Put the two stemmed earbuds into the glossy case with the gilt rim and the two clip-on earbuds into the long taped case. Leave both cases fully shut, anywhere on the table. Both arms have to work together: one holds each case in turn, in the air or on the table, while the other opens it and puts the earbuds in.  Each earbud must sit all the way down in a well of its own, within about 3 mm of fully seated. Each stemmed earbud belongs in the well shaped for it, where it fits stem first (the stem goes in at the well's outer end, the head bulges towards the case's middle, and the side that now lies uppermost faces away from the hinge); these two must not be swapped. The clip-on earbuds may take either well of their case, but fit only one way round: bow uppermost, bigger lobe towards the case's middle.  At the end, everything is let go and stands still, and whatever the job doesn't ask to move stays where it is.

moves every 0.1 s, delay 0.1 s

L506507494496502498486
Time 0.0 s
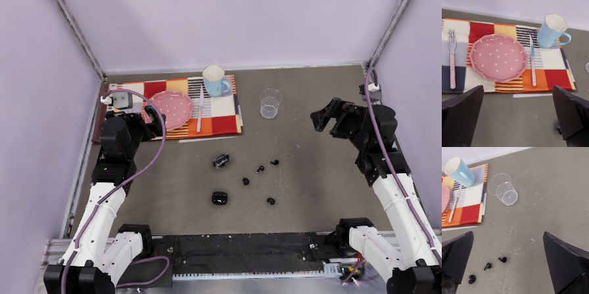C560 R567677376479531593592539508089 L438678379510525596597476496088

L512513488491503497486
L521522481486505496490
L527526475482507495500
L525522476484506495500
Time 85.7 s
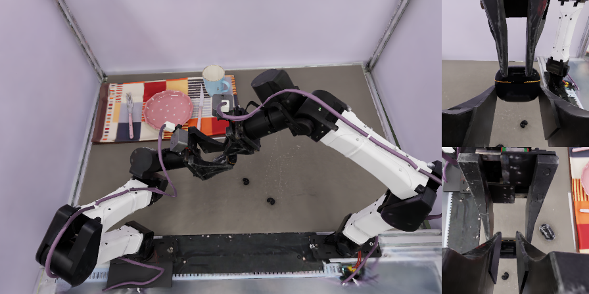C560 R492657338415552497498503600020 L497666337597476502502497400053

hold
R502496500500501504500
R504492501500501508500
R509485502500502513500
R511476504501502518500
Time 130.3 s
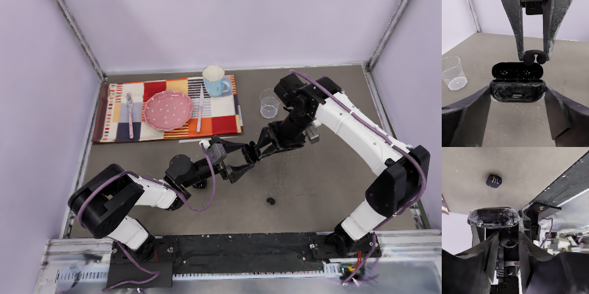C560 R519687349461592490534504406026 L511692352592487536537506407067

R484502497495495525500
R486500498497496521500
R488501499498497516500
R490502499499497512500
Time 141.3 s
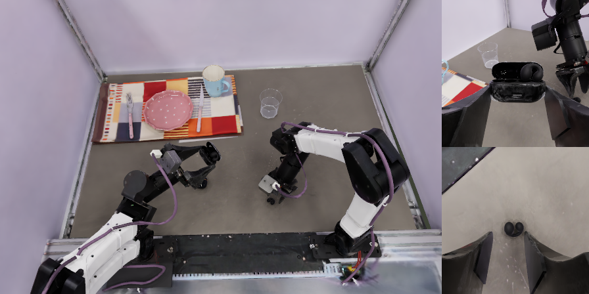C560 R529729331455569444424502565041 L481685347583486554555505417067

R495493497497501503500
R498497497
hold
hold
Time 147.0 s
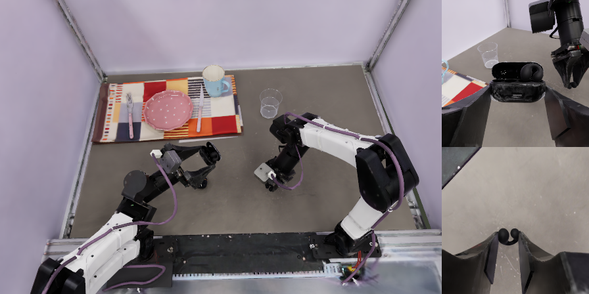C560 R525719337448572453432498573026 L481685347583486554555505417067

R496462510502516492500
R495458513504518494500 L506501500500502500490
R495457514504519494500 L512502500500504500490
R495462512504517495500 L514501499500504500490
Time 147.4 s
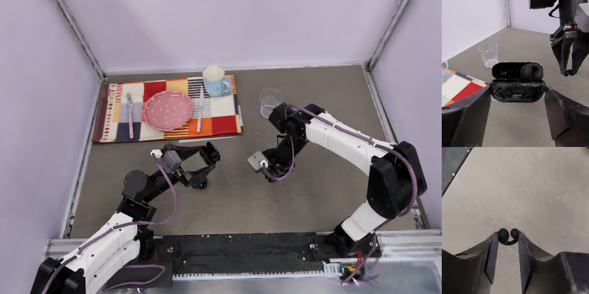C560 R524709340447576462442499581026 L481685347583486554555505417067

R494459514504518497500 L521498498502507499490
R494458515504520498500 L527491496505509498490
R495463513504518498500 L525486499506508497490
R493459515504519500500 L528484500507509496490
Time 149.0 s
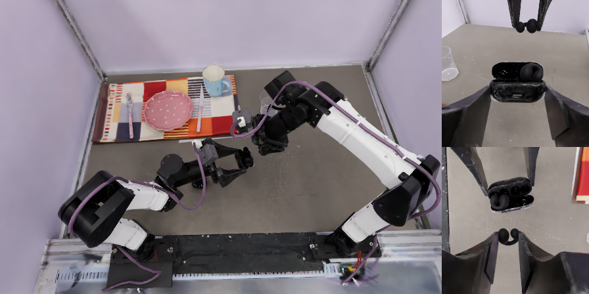C560 R516681351440580498492497600026 L506694349595492530530502405067

R482492509505501504500 L515486496504506496490
R481493509505501504500 L515487497504506496490
R483493509505500504500 L512486496504505496490
R485492510506500504500 L510485496504504496490
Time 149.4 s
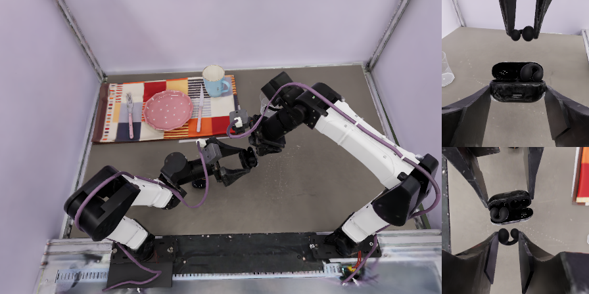C560 R515681350440580499493497600026 L508694349596491527527503404067

R487492510506500504500 L507485496504503496490
R488492510505500504500 L507485496503503496490
R488492509505500504500 L506486497503503497490
R489492508505500503500 L506487497503503497490
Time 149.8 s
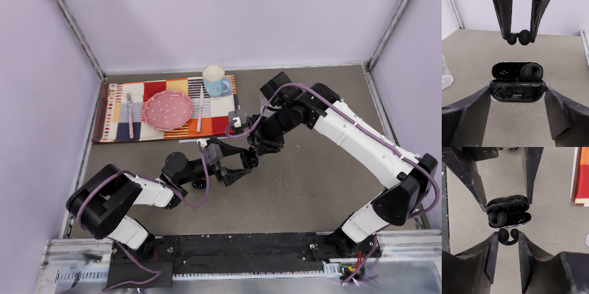C560 R514681351439579499494496600026 L509694349596490525526503403067

R490493508505500503500 L505489497502502497490
R493494506503500502500 L503492497
R497497504 L501496498
R499499502 L500498500
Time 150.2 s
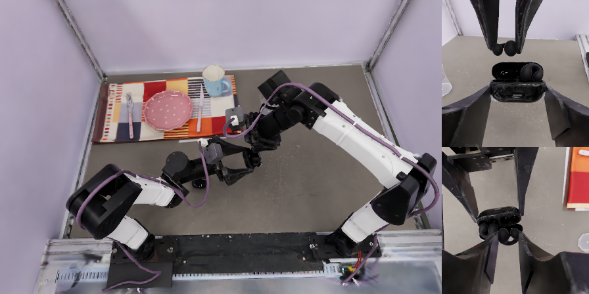C560 R511679352437578502493492599026 L511691348597487523524505403067

L500498501
L500498501
L500498501
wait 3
R501504499
R501507499
R501512499
R501518498
R501521498
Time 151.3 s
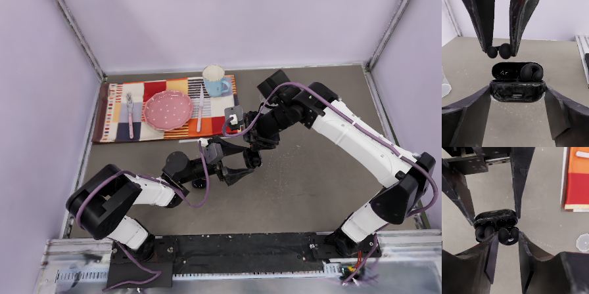C560 R510680353437578502494492599026 L511690347597487523523505403067

R501518498
R500509499
R500507498
R501507497
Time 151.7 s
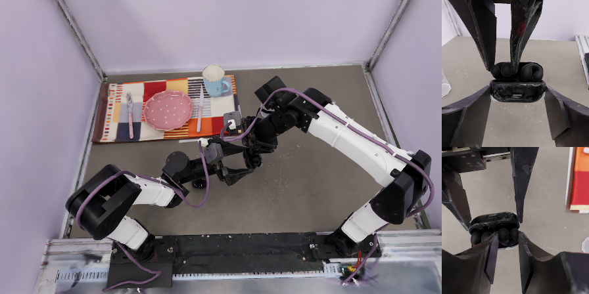C560 R510685353438578502494493600026 L511691347597487523523504403067

R502506496
R501505496
R500506495
R501506495
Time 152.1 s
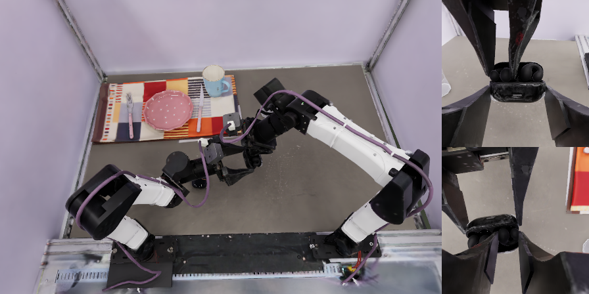C560 R509687354437578502494493600026 L511691347597487523523504403067

R501506495
R501505494
R501504494
R502504494 L500498500
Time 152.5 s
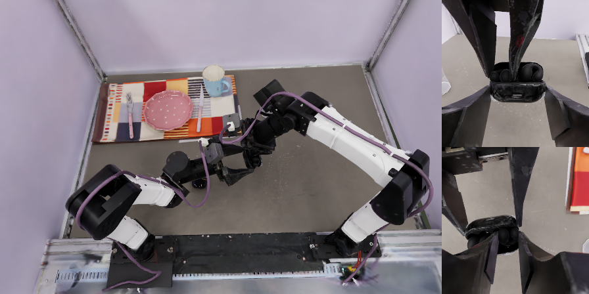C560 R509687354437578503494492600026 L511691348597488523524504403067

R502504494 L500498500
R502504494 L500498500
R502503494 L500498500
R502503494 L500498500
R502503495 L500498500
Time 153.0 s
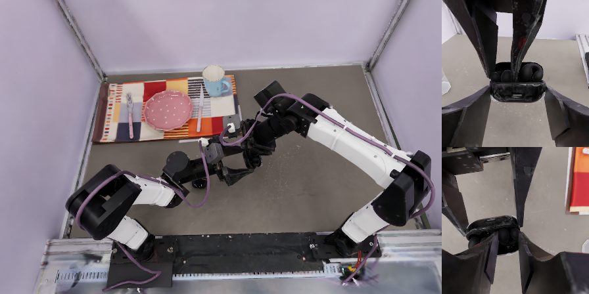C560 R509688353437577503494491599026 L511691348597488523524504403067

R502503496 L500498500
R502503496
R501502497 L499498501
R501502497 L499498501
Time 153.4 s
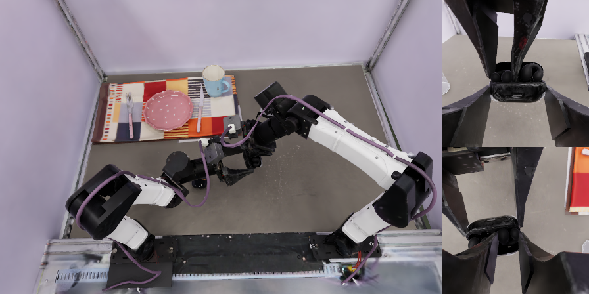C560 R509688353436577504494490599026 L511691347597488522523504403067

R501502497 L499498501
R501502497 L500498500
R501502497 L500498500
R501502497 L500498500
R501502498 L499498501
R501502498 L499498501
R501501498 L499498501
R501501498 L500498500
R501501499 L500498500
R501501499 L500498501
R501501499 L499498501
L499498501
hold
R500501499499500500514
R500501499499500500506
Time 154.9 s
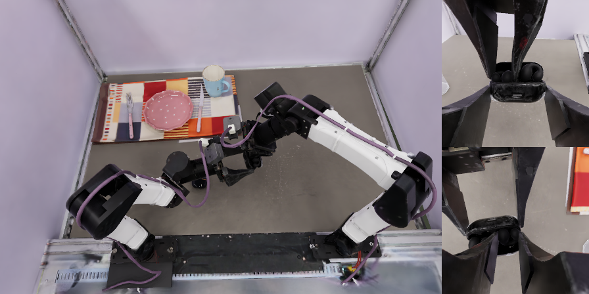C560 R509688353437577503494491599027 L511691347597488522523504403067

hold
L499498503
L499498503
L499498503
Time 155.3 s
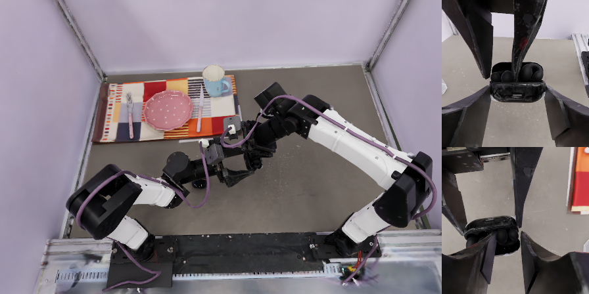C560 R510688353437578503494491599032 L511691346597488521521504402067

L499498503
L499498503
L499498503
L499498503
L499498503
R501497500 L499498502
R503493501 L500498502
R506488500499499501500 L499498502
R509484499499497502500 L500500502
R513485494497492504500 L500504502
R515485490496486507500 L500508500498500503490
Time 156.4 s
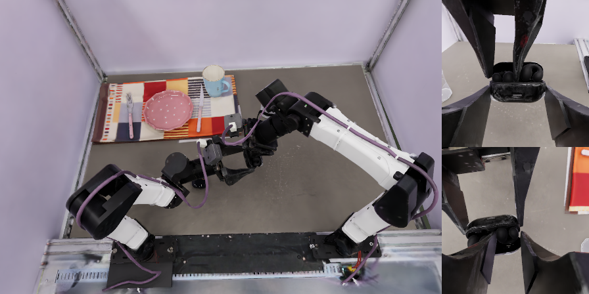C560 R510685353436577503493491599032 L511688347596484522523506403067

R515487487495485507500 L501511500496500504490
R517489486495486506500 L501513501496500505490
R517492488497490503500 L500514501495500505490
R515495490497494501500 L500514502495500505490
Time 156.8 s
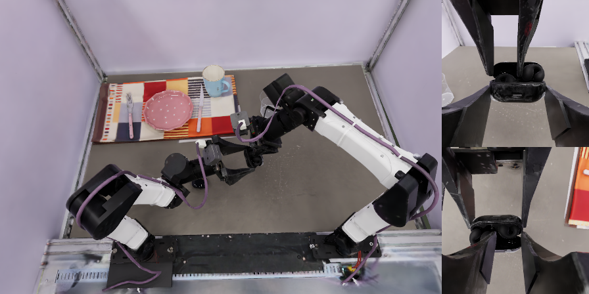C560 R510682351430571493482492598033 L511687347596482521523508403067

R513496495 L500513501495500505490
R510495502 L500511499496501504490
R507494506503501501500 L501509497497502503490
R505493509505501501500 L501506495498503502490
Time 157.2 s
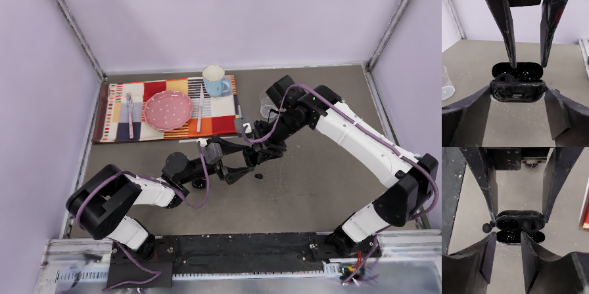C560 R513683346432571483476500597032 L511689348596485525526505403067

R504492510505501501500 L501505495499503502490
R503493509506501501500 L502503495499503502490
R501493508505501501500 L502502495500503501490
R498494506505500502500 L502504495499504501490
